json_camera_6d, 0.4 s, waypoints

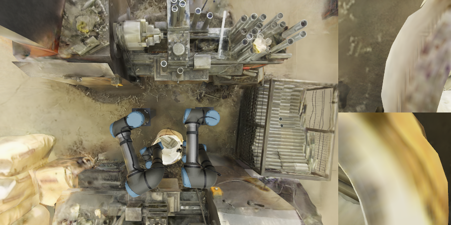R 147 415 1525, -1 -4 100, 99 12 1, 54. L -179 459 1509, -1 -5 100, 96 -29 -1, 40. Camera 2112, 1 4 -100
{"right": {"position": [0.147, 0.415, 1.525], "rotation": [0.124, -0.991, -0.039, 0.992, 0.124, 0.012], "gripper": 0.054}, "left": {"position": [-0.179, 0.459, 1.509], "rotation": [-0.291, -0.955, -0.055, 0.957, -0.292, -0.006], "gripper": 0.040}}

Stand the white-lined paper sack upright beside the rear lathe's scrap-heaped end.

{"right": {"position": [0.145, 0.417, 1.519], "rotation": [0.124, -0.992, -0.035, 0.992, 0.123, 0.013], "gripper": 0.014}, "left": {"position": [-0.179, 0.462, 1.503], "rotation": [-0.290, -0.956, -0.046, 0.957, -0.290, -0.007], "gripper": 0.000}}
